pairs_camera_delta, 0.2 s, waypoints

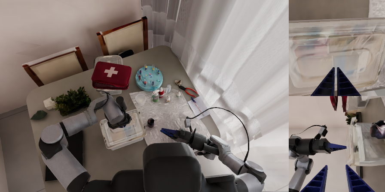R 100 186 1195, -92 -38 6, -10 39 92, 36. L -118 168 1218, 9 36 93, 94 -35 4, 7. Camera 1320, 0 -40 -91

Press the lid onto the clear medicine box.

R: position x=+0 y=+0 z=+0 grip=+1 | L: position x=+0 y=+5 z=+2 rotation rx=-0.5 ry=+0.0 rz=-0.1 grip=-1
